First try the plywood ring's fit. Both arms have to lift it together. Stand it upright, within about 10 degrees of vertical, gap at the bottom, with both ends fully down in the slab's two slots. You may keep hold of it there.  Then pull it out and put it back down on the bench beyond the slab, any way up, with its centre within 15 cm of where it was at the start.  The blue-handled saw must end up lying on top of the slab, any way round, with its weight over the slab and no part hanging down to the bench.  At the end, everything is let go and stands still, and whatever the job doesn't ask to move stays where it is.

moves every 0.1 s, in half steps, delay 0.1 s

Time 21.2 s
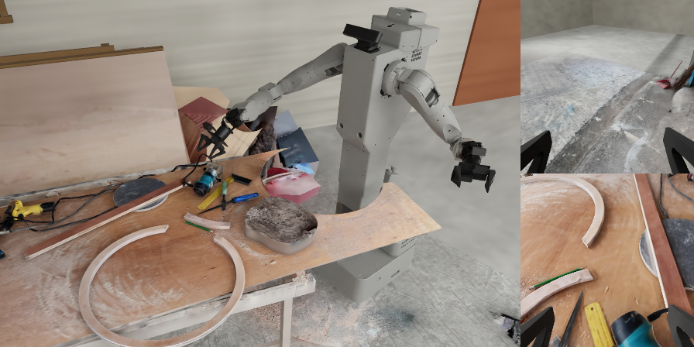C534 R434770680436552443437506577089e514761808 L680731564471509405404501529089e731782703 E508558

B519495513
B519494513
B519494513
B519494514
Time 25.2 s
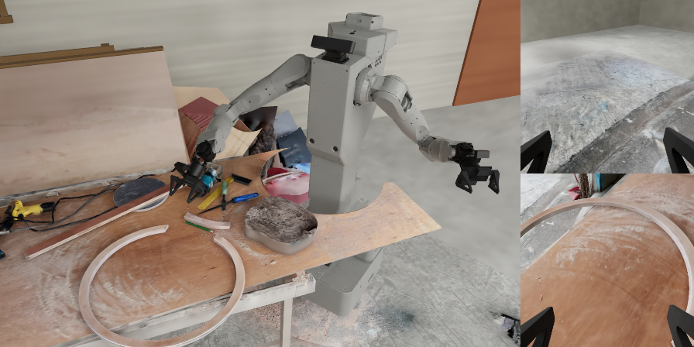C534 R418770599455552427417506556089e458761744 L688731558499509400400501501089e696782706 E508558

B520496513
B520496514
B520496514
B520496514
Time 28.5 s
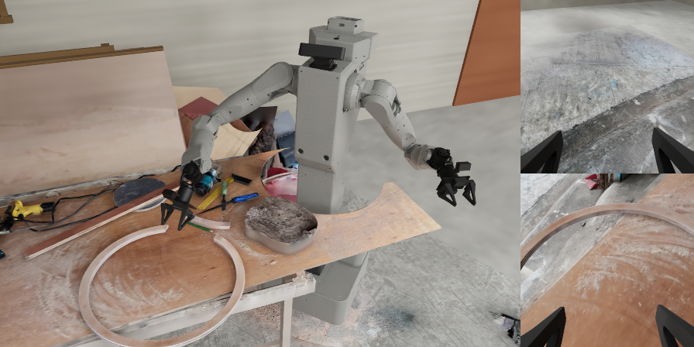C534 R414775565466559427412508548071e437758712 L666742552513526404402491485071e677786695 E508558

R484506514504502499500 L459506493506502500500
R483510517505504496500e487482511 L447516493511500502500
R480512520507504495500e486480514 L422524490513502508500e501502455
R480502516 L452502491504502505500e523484470
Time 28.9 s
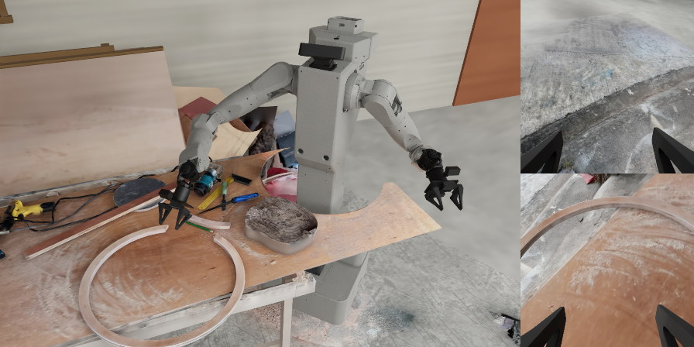C534 R412778568466563430413508549071e435757713 L656746551512534407402490484071e680785689 E508558

R481502513504502501500 L457502492505502502500
R482506515504504499500 L449514493510498503500
R479510518505504496500 L422520490512502509500e483512447
R486506514e488482508 L452502491505502507500e504496463
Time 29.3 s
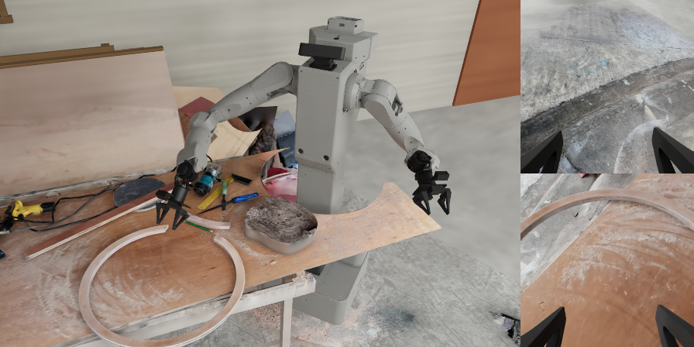C534 R409778569465564431414508551071e434755715 L647749550511540409402489483071e680786683 E508558

R484510516506502498500e487478511 L461500491505500502500
R479506518506504498500 L448512491510500503500
R476504517506504498500 L421518488510504511500e299598459
R483502512 L448512491508498510500e330578475
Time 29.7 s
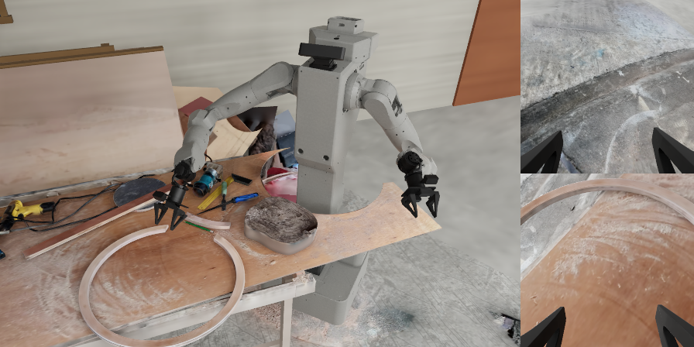C534 R406781573466568435416508553071e433753716 L637750548509544411402487484071e669791675 E508558

R484504514504504499500 L435522489510498511500e347540488
R483504517506504498500 L417526487513500512500e367508496
R482514521508504497500e497446510 L415526488515500512500e387482504
R486508515e495450510 L453510493511498507500
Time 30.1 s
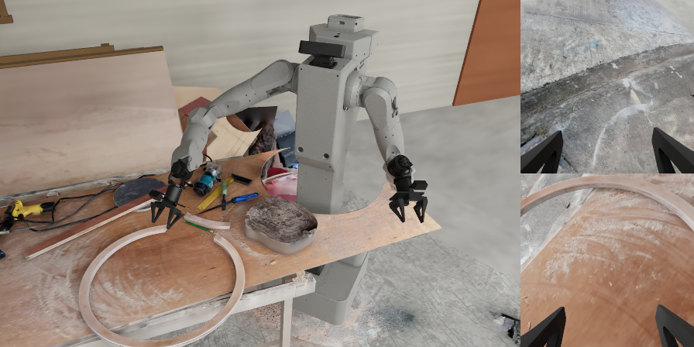C534 R403782575465569437417508555071e432750717 L625756546507549413403483483071e648798674 E508558

R486498515503502497500 L462504494510498505500
R477488512501504497500 L452512490511500502500
R474498518506504498500 L424520489515504505500
R484500514 L451506494508502506500
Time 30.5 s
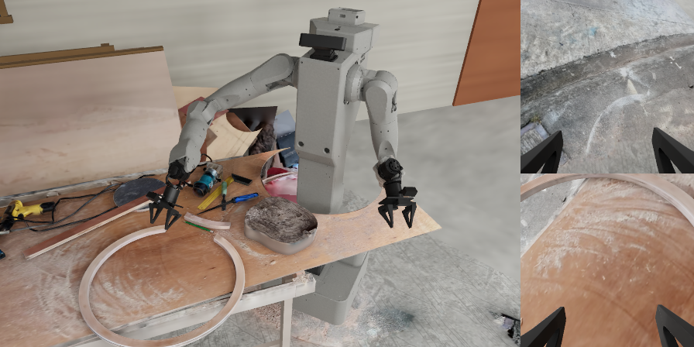C534 R400784577465572440418508557071e432743718 L615760545506555417403482481071e636794675 E508558

R490504514504502499500 L459502493506500504500e455478499
R491514518505502496500 L448516491507502502500e452490496
R487520522507502495500 L426524488510504503500
R489514517506502498500 L447516493510504503500
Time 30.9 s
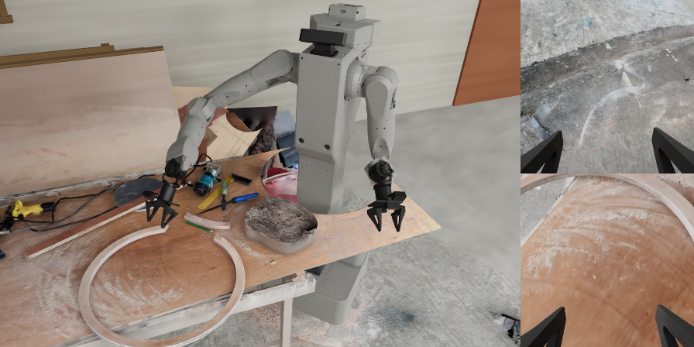C534 R397785580465574442419509559071e432739718 L605763543504559419404481482071e627791674 E508558

R485508518506504498500 L457508494507502502500
R486508515505502496500 L448512491506504500500
R486514520507502495500e492484503 L428520489506506500500
R486510515e492484503 L449516495507506502500
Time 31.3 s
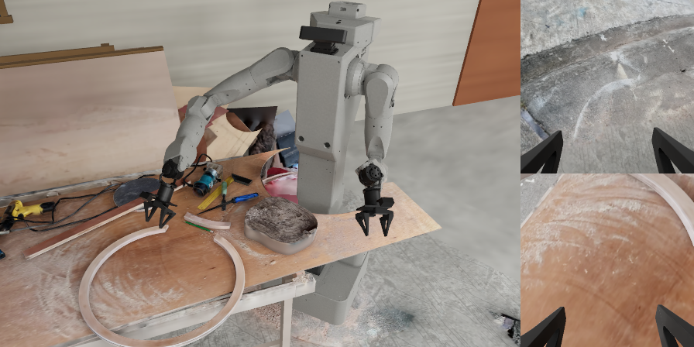C534 R395788583467577446421509560071e432737719 L592767541500563422403481484071e619789673 E508558

R482504515504504499500 L457514492506504500500
R479502514504504499500 L447520489506506498500
R478504516506504498500 L428524488506510498500
R485502512 L449512495504506501500
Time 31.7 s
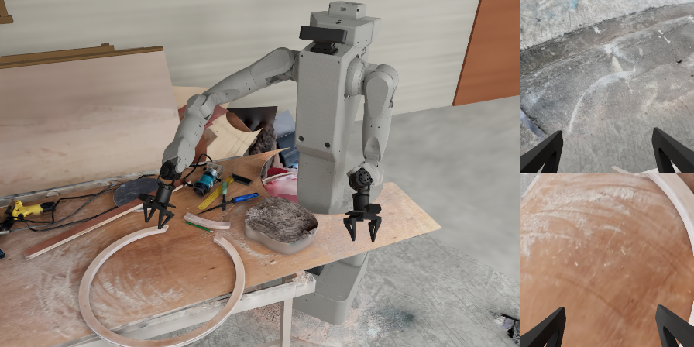C534 R393791586467579448422508562071e432736720 L583771540498565424403482487071e614789671 E508558

R485504512504502499500 L457512492504506499500
R482506515505502496500e492482503 L448520491502508495500
R480508520505504496500e490480501 L430524489502510495500
R479496514 L457514492501506497500e480494492
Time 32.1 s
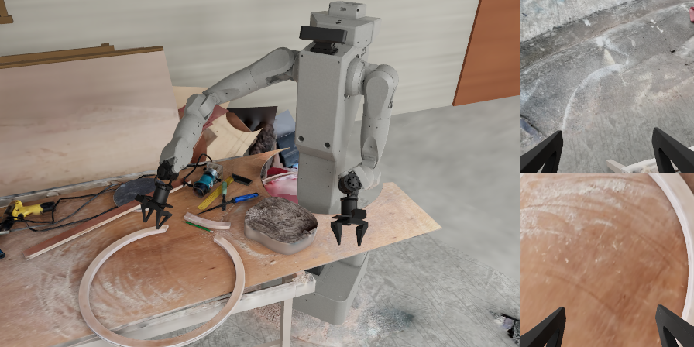C534 R390793588468581452423508563071e431735720 L571775539494567426402483493071e610788669 E508558

R481500513504502499500 L462512488501506497500e478492491
R482506515506502498500 L449518488503508497500
R481508517505504496500 L425524491503512497500
R489504510 L449514495502508499500
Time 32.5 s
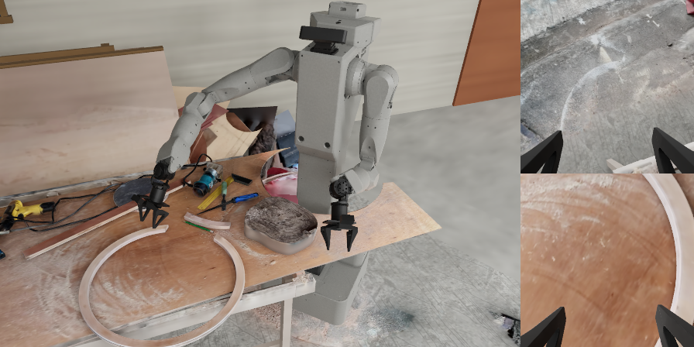C534 R386794591468583454425507565071e430734720 L562778536492568427401486498071e607788666 E508558

R488506513506502498500e493482498 L459514491501506497500
R485510516506502498500e491480499 L449520488501508496500
R474500518506504498500 L430522487502512495500
R481494511 L452512491501508497500e480490486
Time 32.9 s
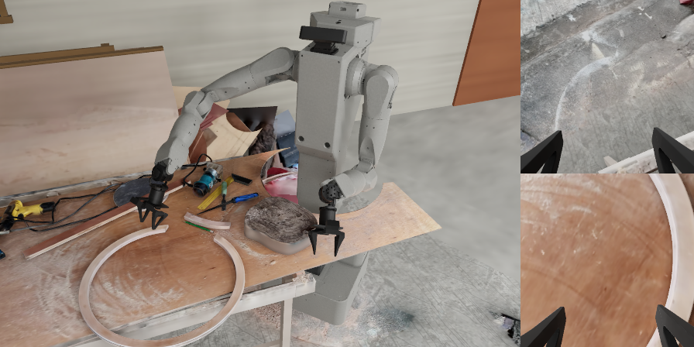C534 R385798594469585458426506567071e429732720 L550783535489569428401488504071e605787662 E508558

R483500512504502499500 L462510488501506497500e480490486
R484508514505502496500 L449518488501508497500
R481510517505504496500 L426526490503512497500
R487504511e493482498 L451512494501508497500
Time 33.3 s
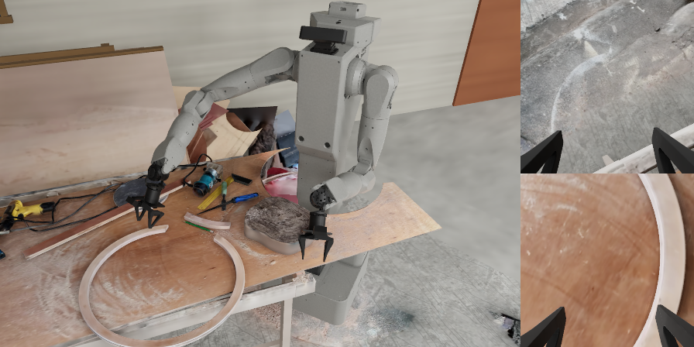C534 R381799597470587461427505568071e429731720 L540787533486570430401490510071e602786658 E508558

R489504512504502499500e493480498 L460508489501506497500
R479498514504504499500 L448516487501506496500
R476502515505504496500 L430524487501510496500
R483500512 L449510495502508499500
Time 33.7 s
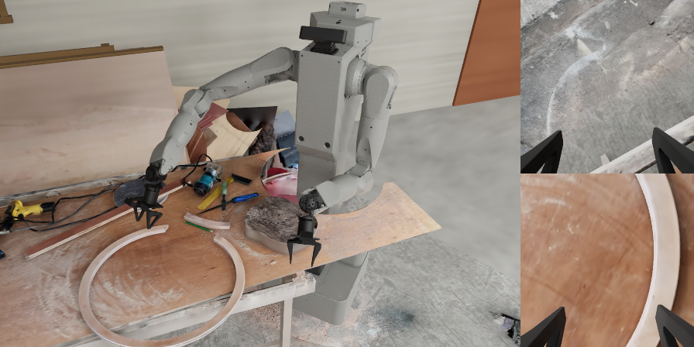C534 R379801599471589464429505570071e428730719 L530791531484571431401492515071e598784654 E508558

R487504511504502499500 L459510491501506497500
R488508513505502496500 L447516489501508496500
R485510516505504496500e494480494 L430524487502512495500
R488504508e492478494 L452510491501508497500
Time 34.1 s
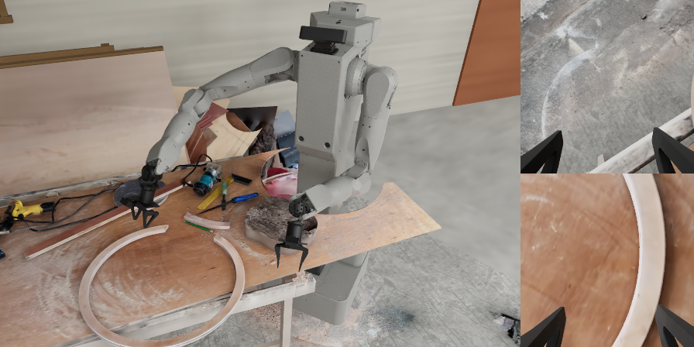C534 R375804603472591469431504572071e428729718 L517795530481573434403494523071e594781648 E508558

R485494505502502499500 L457506488499506498500
R477494508501502497500 L445514488501508497500
R476504517505504496500 L429526491503512497500
R486504514 L453510493501506497500e490480465
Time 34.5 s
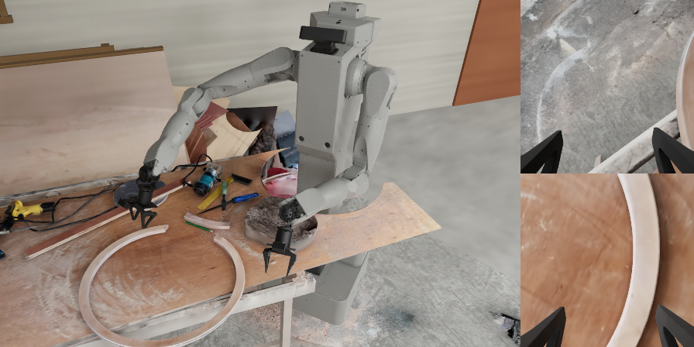C534 R373804604473592470432504573071e427727717 L509799528479573435404496527071e591779643 E508558

R489504510504502499500 L452506491501506497500e491478463
R489508510505502496500e495482491 L445516488501510496500
R488510513505502496500e493480487 L441522478501510496500
R485494505 L465508485
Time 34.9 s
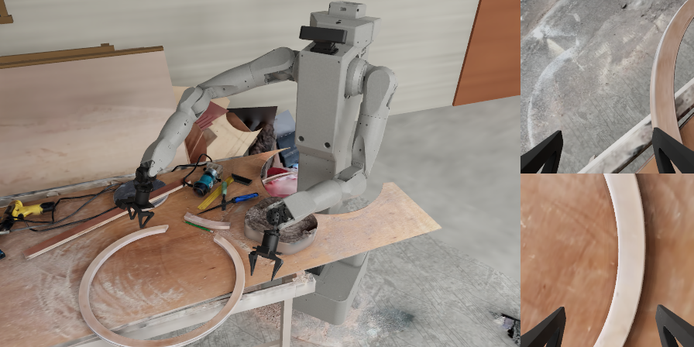C534 R370808608475594475433502574071e426726716 L495803526476575438406497534071e586774636 E508558

R484492503502502499500 L460508489501506497500
R486500509503502497500 L449512493501508497500
R485506512505502496500 L443516495501508497500e476464462
R492506507 L451506494499506498500e483466464
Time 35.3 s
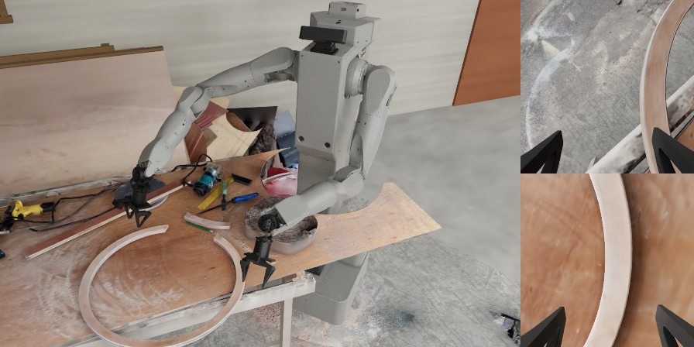C534 R366808610476594477435501576071e426724715 L487807525475576440407499538071e582770630 E508558

R498502501502502499500e497482491 L471500489
R498502501e495478491 L487500481499502498500
R491492499 L487506492
R488486496500500500500 L484508497501504497500
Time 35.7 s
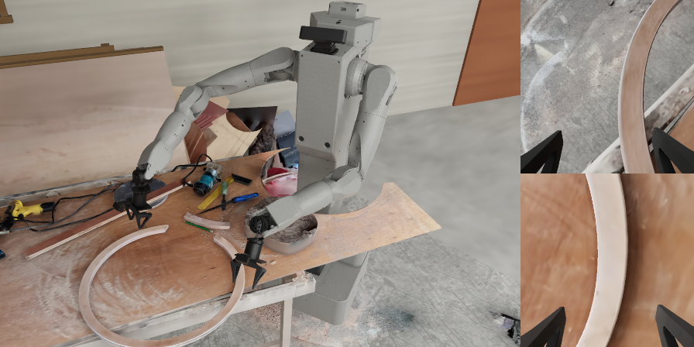C534 R367810611477595479435501576071e426723714 L481808523473576441408499540071e579766626 E508558

R490492501 L483504500e499480479
R493498505 L481500500e498480477
R499500503501500497500 L485496493500502500500
R499502503e495484493 L495500485
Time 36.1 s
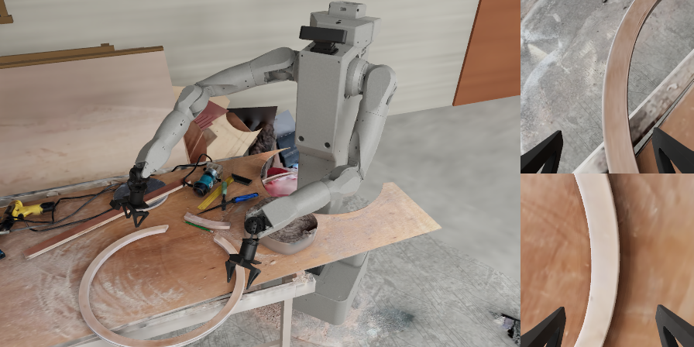C534 R365810612476595480436500577071e425722714 L477809525472577442410499543071e578764623 E508558

Re495482493 L495502493
R495488493 L496502499
R495486493 Le504492492
R497492497 L497498503e506492492
